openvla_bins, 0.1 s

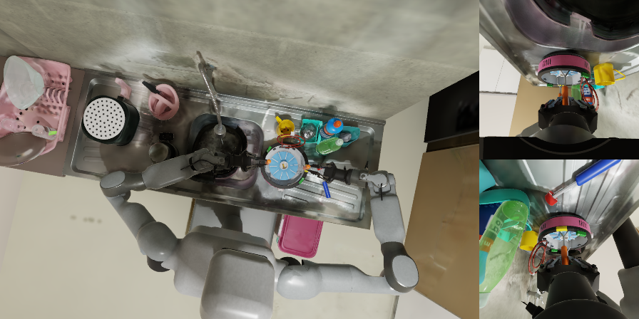R 301 37 1336, -83 -19 53, -27 96 -9, 18. L 119 13 1342, 93 5 37, 1 -99 11, 18. Camera 1490, 0 -9 -100

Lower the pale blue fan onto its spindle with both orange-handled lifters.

129 128 127 128 128 128 0 127 128 127 128 128 128 12
